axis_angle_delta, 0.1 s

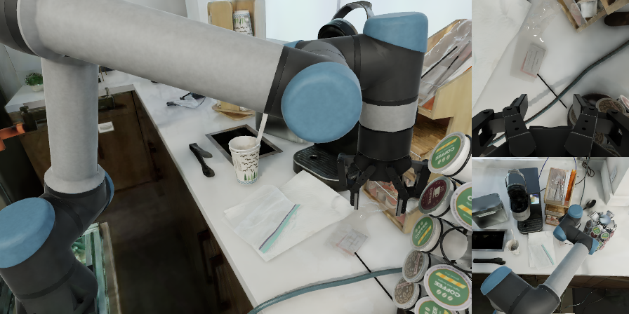R 585 -268 144, 4 -4 -100, 64 -77 6, 58. Camera 208 -551 488, 34 81 -48, 90 -42 -8

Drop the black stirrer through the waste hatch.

position: -0.2 -0.2 -4.5; rotation: 0.02 0.11 0.99 14.5; gripper: 5.8
